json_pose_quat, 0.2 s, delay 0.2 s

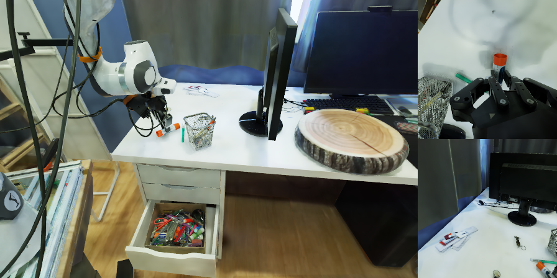R 350 445 29, 16 8 -98, -43 90 0, 25. Camera 311 -322 500, 23 78 -58, 96 -29 0
{"arm": {"position": [0.350, 0.445, 0.029], "rotation": [0.089, -0.221, 0.971, 0.021], "gripper": 0.025}}

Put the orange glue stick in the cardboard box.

{"arm": {"position": [0.350, 0.443, 0.076], "rotation": [0.086, -0.223, 0.971, 0.018], "gripper": 0.000}}
